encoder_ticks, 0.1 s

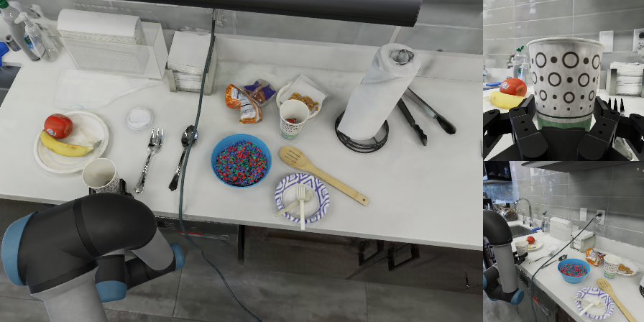R joints -158 -24 115 -280 -103 -2, 531 293 60, 98 14 16, 14 -99 -1, 68. Camera 142 -74 950, 46 0 -89, 0 -100 0
246,1772,3357,-1143,872,2026,68

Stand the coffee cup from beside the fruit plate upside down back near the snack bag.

249,1712,3398,-1094,851,2100,68
